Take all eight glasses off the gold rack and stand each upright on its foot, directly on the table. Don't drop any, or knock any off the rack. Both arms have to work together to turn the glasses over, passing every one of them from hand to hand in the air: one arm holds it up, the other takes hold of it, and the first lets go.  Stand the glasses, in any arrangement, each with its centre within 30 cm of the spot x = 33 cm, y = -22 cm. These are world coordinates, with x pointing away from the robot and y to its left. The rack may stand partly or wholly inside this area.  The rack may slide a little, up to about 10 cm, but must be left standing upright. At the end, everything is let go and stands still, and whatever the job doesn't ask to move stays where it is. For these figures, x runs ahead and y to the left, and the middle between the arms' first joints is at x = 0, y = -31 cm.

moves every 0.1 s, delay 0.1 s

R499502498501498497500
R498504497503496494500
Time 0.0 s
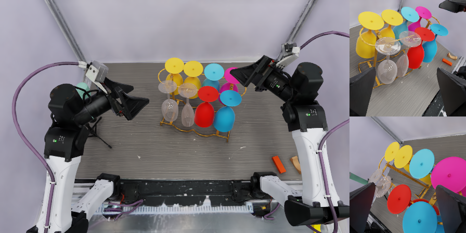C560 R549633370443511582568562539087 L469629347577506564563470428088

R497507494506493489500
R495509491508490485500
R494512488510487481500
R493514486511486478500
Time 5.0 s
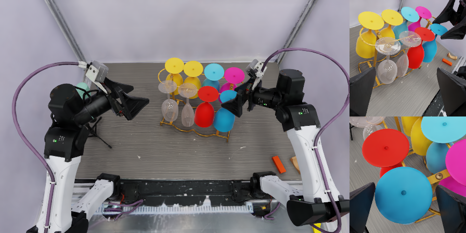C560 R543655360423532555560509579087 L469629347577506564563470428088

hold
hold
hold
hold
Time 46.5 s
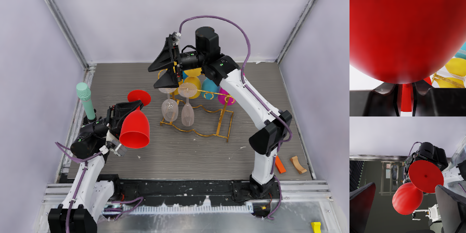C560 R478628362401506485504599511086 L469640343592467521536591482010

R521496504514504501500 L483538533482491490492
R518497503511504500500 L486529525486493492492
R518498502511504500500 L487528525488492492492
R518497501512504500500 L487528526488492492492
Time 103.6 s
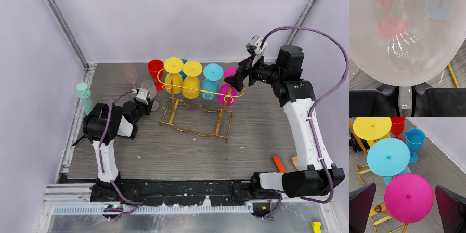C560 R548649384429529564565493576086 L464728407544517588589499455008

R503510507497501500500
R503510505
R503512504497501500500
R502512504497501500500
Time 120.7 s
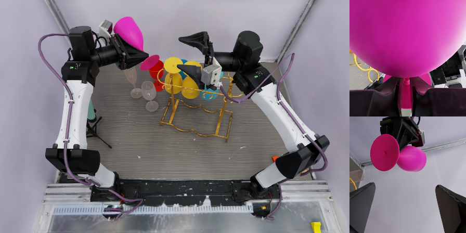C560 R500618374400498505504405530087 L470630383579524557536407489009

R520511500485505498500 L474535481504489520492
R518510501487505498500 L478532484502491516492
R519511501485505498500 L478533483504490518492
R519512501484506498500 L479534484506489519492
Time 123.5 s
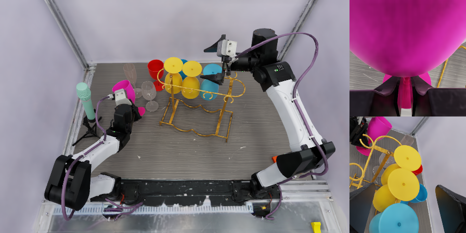C560 R520636382405519525513452587087 L445710386494535593595475515009

R512512508486506500500 L465507522512483510492
R513512508486506501500 L461509522512481512492
R513513508486507501500 L459508521512480513492
R511511507487506501500 L464505518512482511492
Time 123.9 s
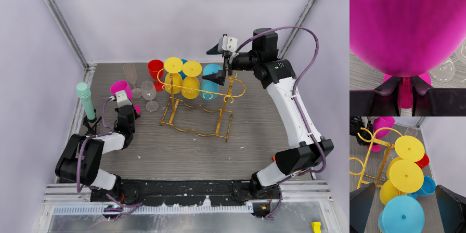C560 R522640383406522527517462591087 L437718393478528593595486527009

R511512507487506501500 L464506515510481511492
R511512508488505500500 L466499514511481511492
R511511507489505500500 L470497514511482510492
R510508506491505501500 L476498512509485507492
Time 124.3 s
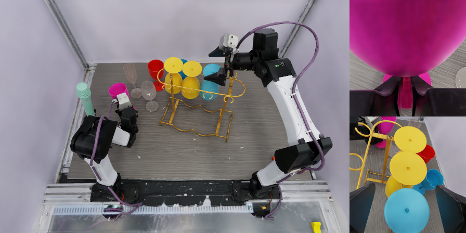C560 R524643385407525528520471594087 L430726395462523590592498540009

R509507504492504501500 L482494510509487505492
R508506504493504501500 L486494508508489503492
R508506504494503501500 L489496506506491502492
R507506505495503501500 L491499505505492501492
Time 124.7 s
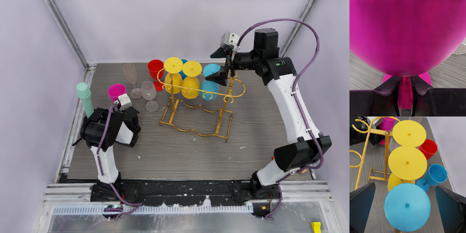C560 R526644385408527529523476595087 L426729397453517587588502547009

R507505505495503501500 L493498504504494501492
R507505504495503501500 L494499504504495500492
R508506504494503501500 L496500503504496500492
R509506505494503501500 L496501503504496499492
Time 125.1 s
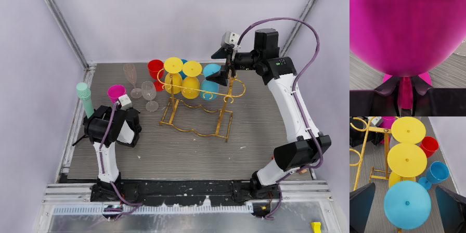C560 R527645386408527529524479595087 L425731398450516585586504550009

R508505504495502501500 L497499504504497499492
R506503503496502501500 L497498503503497499492
R504501502 L497498502
R503499501 L497498502
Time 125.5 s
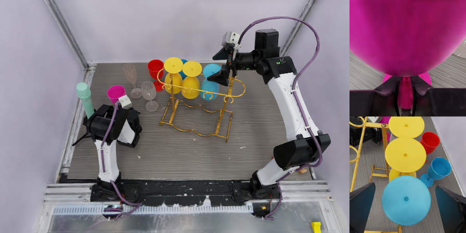C560 R528647387409529530525482595087 L424731398449514585586502551009

R503499501 L497498502
R503499501 L497498502
R503499501 L498498502
R502499501 L498498501
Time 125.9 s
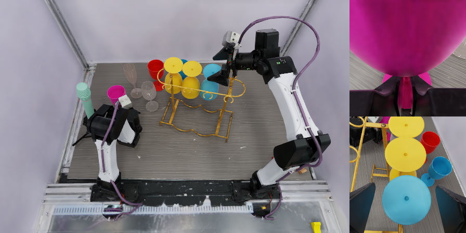C560 R528647387409529530526484595087 L424731398448514584585502552009

hold
hold
hold
hold
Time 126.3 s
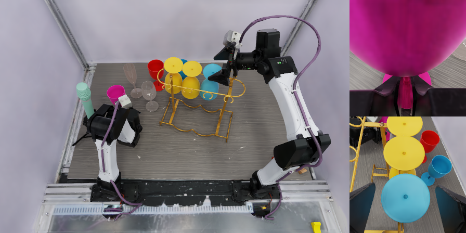C560 R529647387409529530527484595087 L424731398448514584585502553009

R500504500500499500500
R500509501498499500500
R500513501497499500500
R500516502496500500500
R500514502497500500500
R500512503498500500500
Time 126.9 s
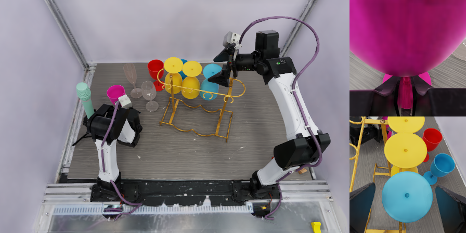C560 R529650387409530529527488596087 L424731398448514584585502553009

R500510503498500500500
R500511503498500499500
R500509503
R500508504
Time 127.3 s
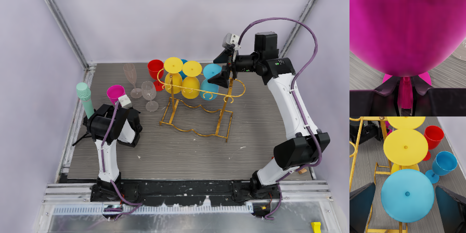C560 R529651387409530529527489596087 L424731398448514584585502553009

R500507504
R500506503
R501504502
R501503501
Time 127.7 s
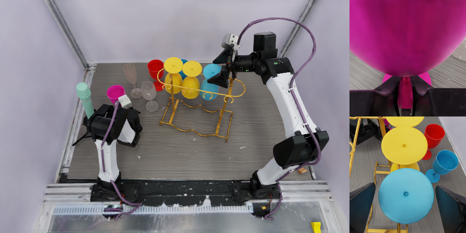C560 R529652388409531529527490596087 L424731398448514584585502553009

R501502501
R500502501
R500502500
hold
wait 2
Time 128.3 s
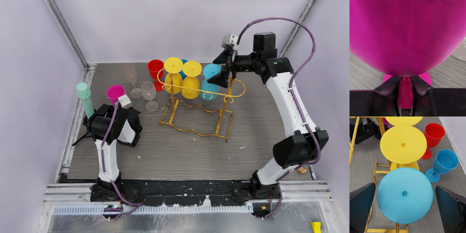C560 R529653388409531529527490596087 L424731398448514584585502553009

R500500499500500500460
R500500499500500500460
R500500500500500500460
R500500500500500500460
